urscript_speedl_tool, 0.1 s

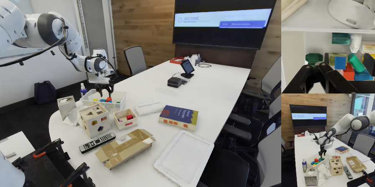R -272 504 966, 0 100 0, -99 0 15, 62. Camera 643, -1 45 89, 100 2 0

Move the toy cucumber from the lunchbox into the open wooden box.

speedl(in_tool([-0.009, 0.006, 0.029, 0.01, -0.02, 0.07]), a=5)
rq_move(75)
